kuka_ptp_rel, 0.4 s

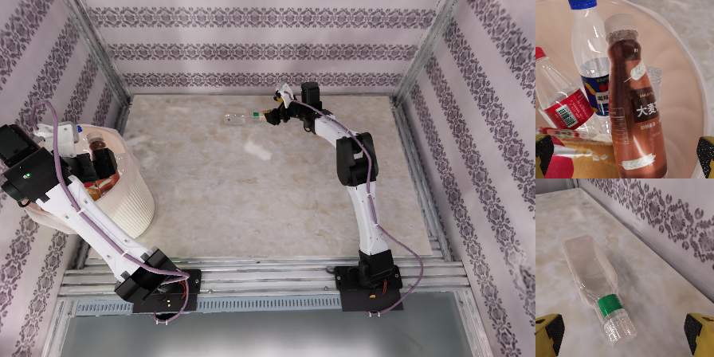R joints 16 146 117 4 -39 -18, 612 -23 105, 51 79 -34, 85 -53 2, 78. L joints 48 67 97 -85 23 27, 202 431 350, 64 15 -75, 25 -97 1, 92. Camera -181 25 950, 49 -3 -87, -3 -100 2

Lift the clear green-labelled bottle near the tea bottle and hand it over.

R: PTP_REL {A1 0.04, A2 -0.04, A3 -0.60, A4 0.91, A5 0.03, A6 0.37}
R: GRIP(76.6)
L: PTP_REL {A1 0.00, A2 0.00, A3 0.00, A4 0.00, A5 -0.05, A6 0.00}
L: GRIP(93.0)
